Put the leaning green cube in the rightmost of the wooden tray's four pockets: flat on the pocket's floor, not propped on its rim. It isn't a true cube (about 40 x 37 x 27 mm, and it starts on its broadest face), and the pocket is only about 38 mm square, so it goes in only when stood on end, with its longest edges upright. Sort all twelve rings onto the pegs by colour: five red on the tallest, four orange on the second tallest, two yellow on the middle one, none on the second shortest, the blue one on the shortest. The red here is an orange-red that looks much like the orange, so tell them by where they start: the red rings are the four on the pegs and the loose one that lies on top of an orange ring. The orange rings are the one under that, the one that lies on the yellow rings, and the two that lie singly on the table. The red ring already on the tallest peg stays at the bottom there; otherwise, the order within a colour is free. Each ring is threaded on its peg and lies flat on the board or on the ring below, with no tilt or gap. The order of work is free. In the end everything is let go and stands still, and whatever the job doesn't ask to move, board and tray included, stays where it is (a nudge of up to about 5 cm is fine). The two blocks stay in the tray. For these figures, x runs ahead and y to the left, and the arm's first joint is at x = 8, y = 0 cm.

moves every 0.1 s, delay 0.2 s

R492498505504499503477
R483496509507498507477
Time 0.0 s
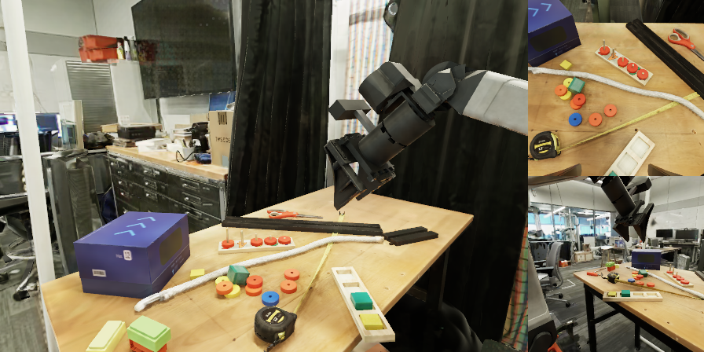C514 R539551383450568554573500568073

R472501513511497510487
R464508513512495512508
R457516513513494513500
R454517514513494514500
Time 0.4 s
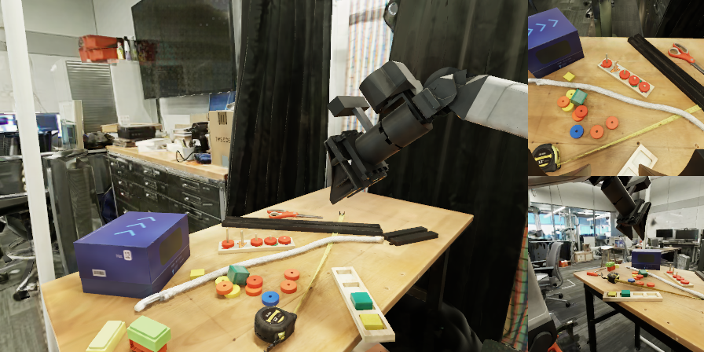C514 R535550385445561557572500570051

R458513512513495514500
R459511511513495514500
R460511509513495515500
R462513508512496515500
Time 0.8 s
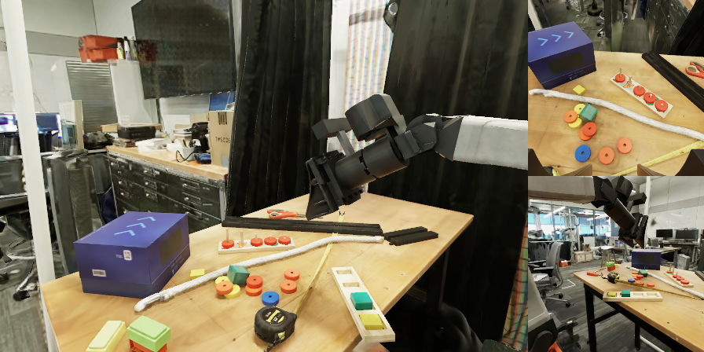C514 R523558388436549559567499574049

R462518506511496514500
R462521506510496513500
R463523506509496512500
R465533506506497509500
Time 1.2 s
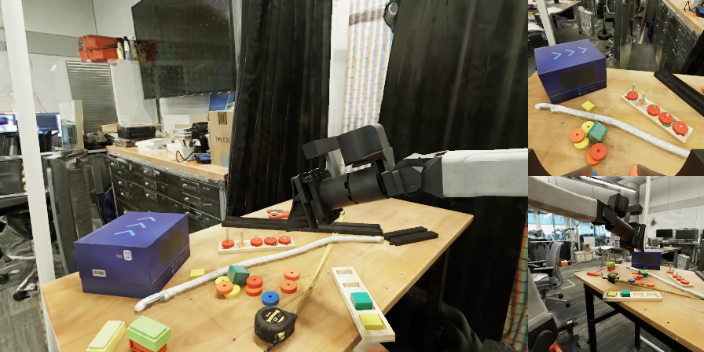C514 R512564389427534559563499578049

R469539505504497507500
R472541503503497505500
R481530502502499504500
R486529501500499501500
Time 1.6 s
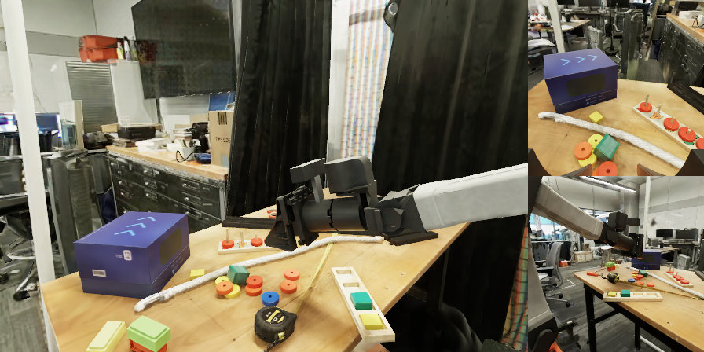C514 R503571390422525558559499580049

R490527500499500499500
R492532500497500497500
R494538499496500495500
R497539498495500495500
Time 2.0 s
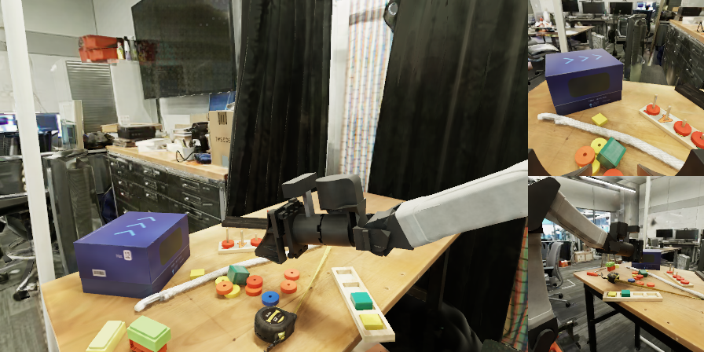C514 R498577391420520557558499582049

R499534498496500495500
R500531497496500495500
R500529497496500495500
R500530497495500494500
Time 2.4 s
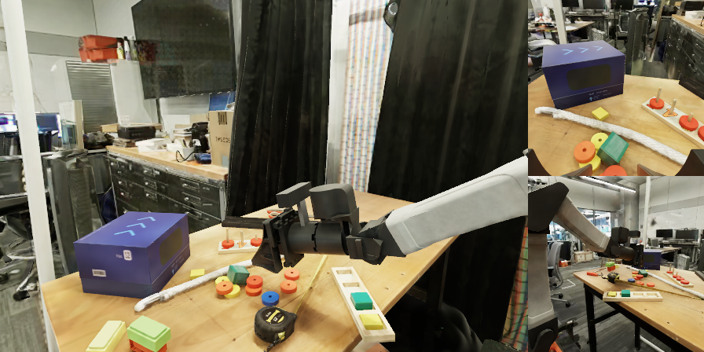C514 R496582391420523556558499582049

R501532497495500493500
R501533497494500493500
R501530496495500493500
R502527496495500494500
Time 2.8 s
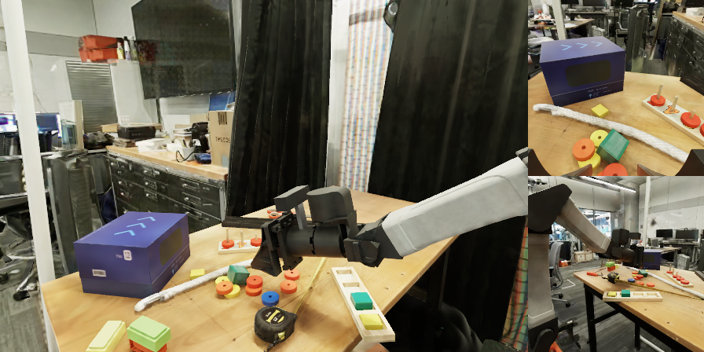C514 R496585392421524556558499582049

R502525496495500494500
R502524496496500495500
R502524496496500495500
R502524496496500495500
R503522496496500495500
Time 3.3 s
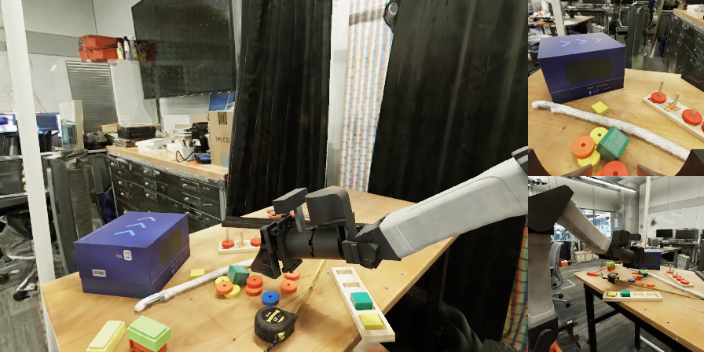C514 R496586392421525556557499582049

R503517496497500496500
R503510497498501497500
R502504499
hold
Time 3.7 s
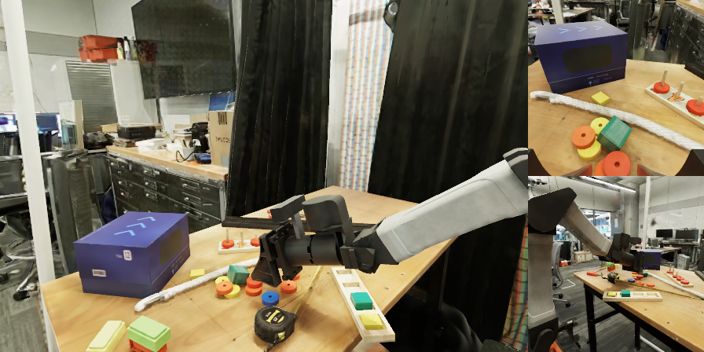C514 R496591391422530555557499582049

hold
hold
hold
R498501504
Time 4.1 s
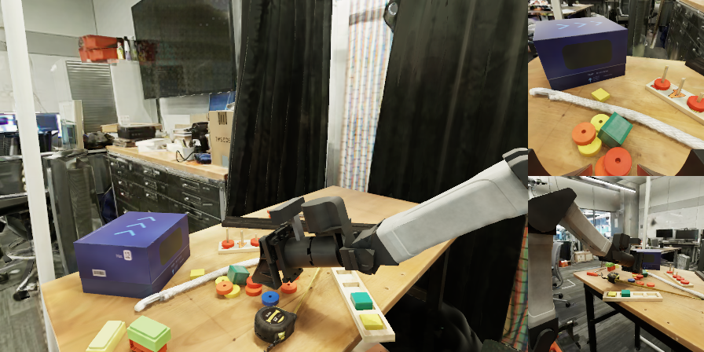C514 R496592390422531555558499582049

R495503507
R491506510499500499500
R489503512
R487495513
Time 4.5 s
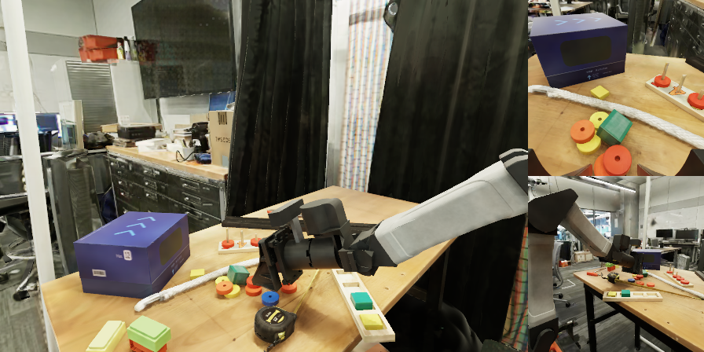C514 R496595391423533555558499582049

R489487511502499503500
R491487510502499503500
R492490509502499502500
R492492508
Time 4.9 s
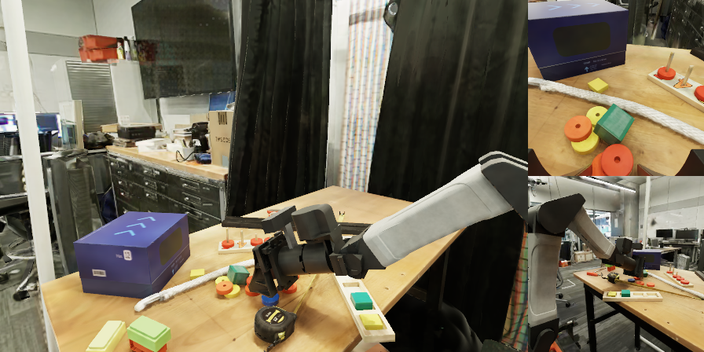C514 R494598392424536554558499582049

R493495507
R494497506501499501500
R495497506
R495497505
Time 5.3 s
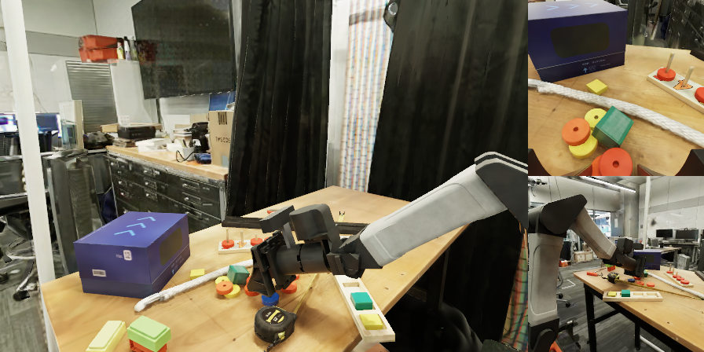C514 R493599393424536554558499581049

R496497505
R496497505
R496497505
R496497505
R497497504
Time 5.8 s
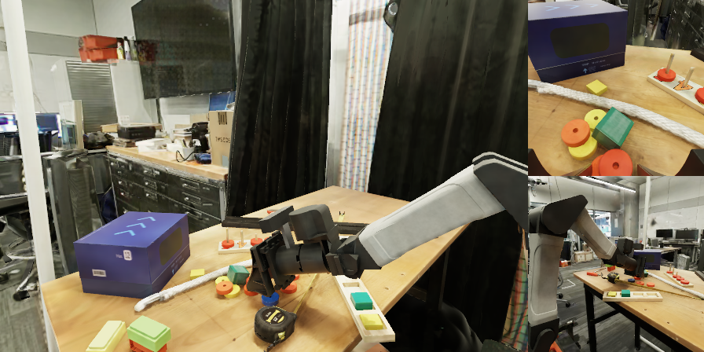C514 R493599393424536554558499581049

R499498502
R499498501
R499498501
R500498501
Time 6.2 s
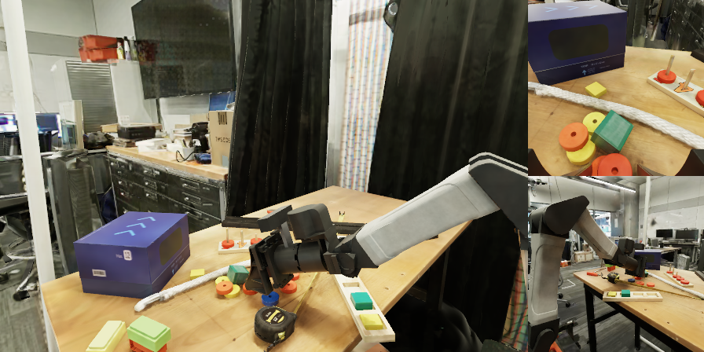C514 R492599394424536554558500582049

R500498500
R500498500
R500498500
R500498500
R500498500
R500498500
R500498500
R500496500
R500493500501500501500
R500489500501500502500
R500486500502500503500
R500483499502500503500
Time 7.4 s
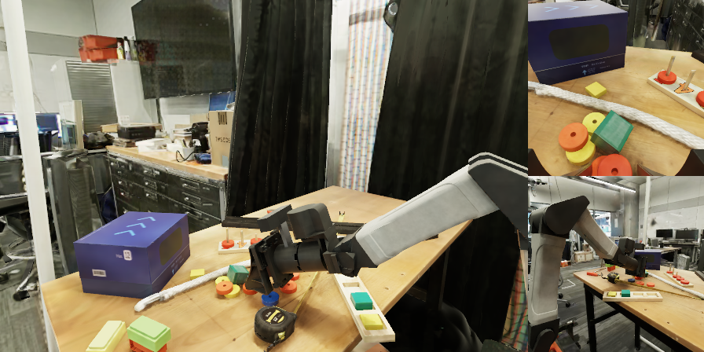C514 R492599395424536554557499582049

R500480499502500504500
R500479499503500504500
R500478500503500504500
R500480500503500504500
R500481500502500504500
R499482500502500504500
R500482500502500504500
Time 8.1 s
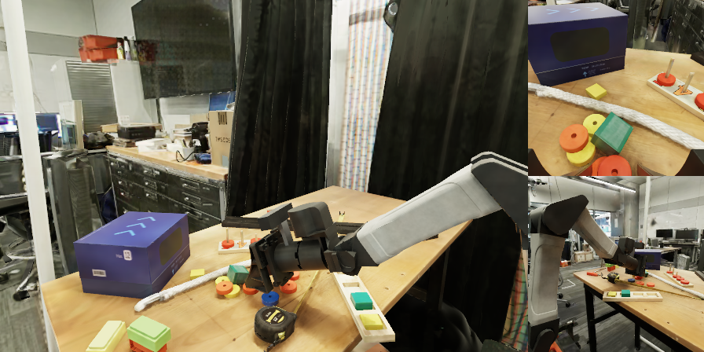C514 R492598395424535554557499582049

R499482499502500504500
R499484499502500504500
R499489499501500503500
R499496500
hold
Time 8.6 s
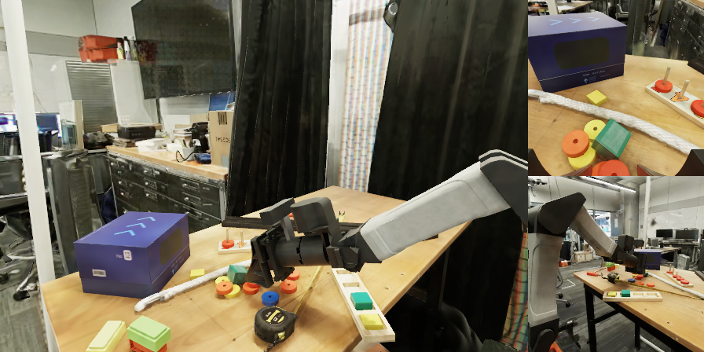C514 R492594395423532555557499582049

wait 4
R498504500
R498507501499500499500
R498508500
R499512500
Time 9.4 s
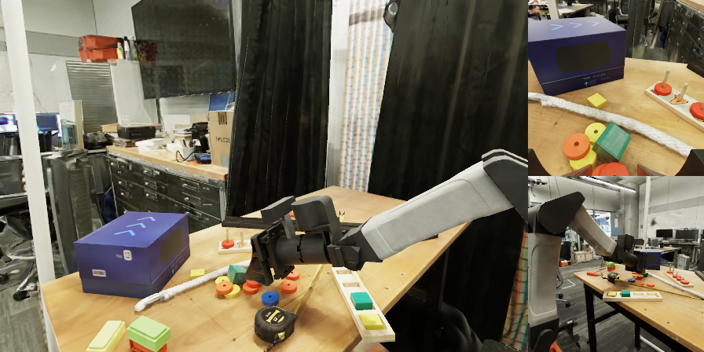C514 R492593395422531555557499582049

R499516500498500497500
R499517500497500497500
R499520500497500496500
R499521500497500496500
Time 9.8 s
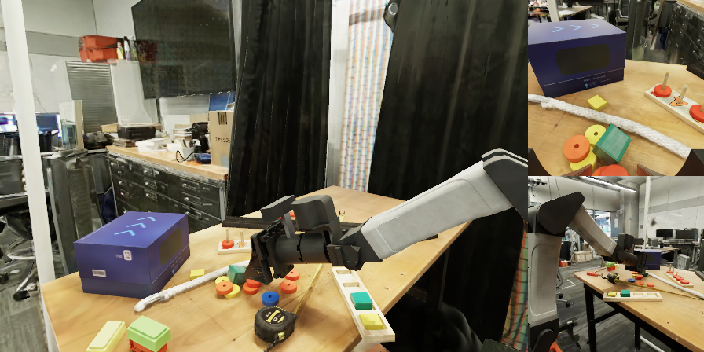C514 R492592395422531555558499582049

R499519500497500496500
R499517500498500497500
R499514500498500497500
R500513500498500497500
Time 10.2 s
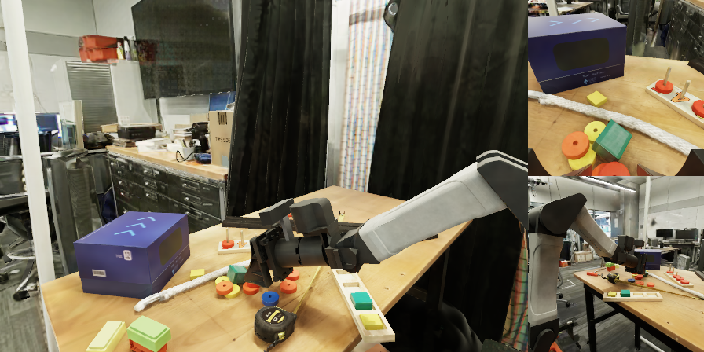C514 R492594395423532555558499582049

R500513500498500497500
R500513499498500497500
R500513499498500497500
R501509499
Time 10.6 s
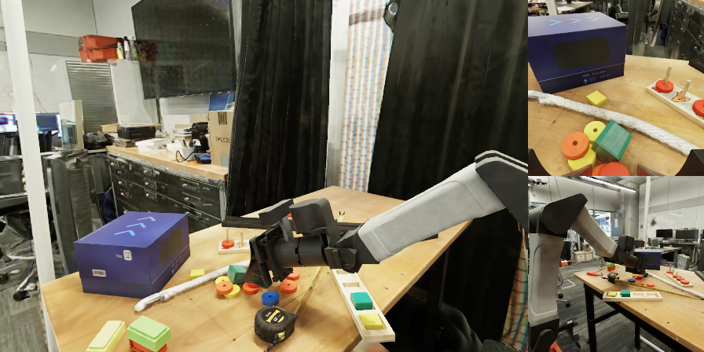C514 R492595395423533555558499582049

R501505499
R501502499
R501502499
hold
